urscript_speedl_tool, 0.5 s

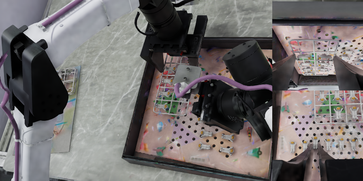R -133 674 281, -81 53 24, 28 0 96, 10. L -184 667 410, 0 100 -1, 96 0 -28, 76. Camera 718, -35 82 45, 92 39 0

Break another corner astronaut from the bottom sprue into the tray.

speedl(in_tool([-0.012, -0.004, 0.005, 0.02, -0.01, 0.03]), a=5) # right
rq_move(255) # right
speedl(in_tool([0.000, 0.000, 0.000, 0.00, 0.00, 0.00]), a=5) # left
rq_move(150) # left
